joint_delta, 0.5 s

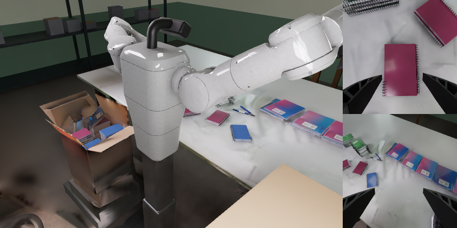R joints 88 -37 -85 -86 88 47 50, 459 -369 449, 50 31 -81, 52 -85 0, 89. L joints -16 -25 43 -110 -109 41 20, 402 255 72, 25 -13 -96, -43 -90 1, 88. Camera -534 -645 779, 58 63 -52, 74 -68 0

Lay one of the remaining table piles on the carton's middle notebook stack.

R500500500500500500500501 L495484507507490500507501
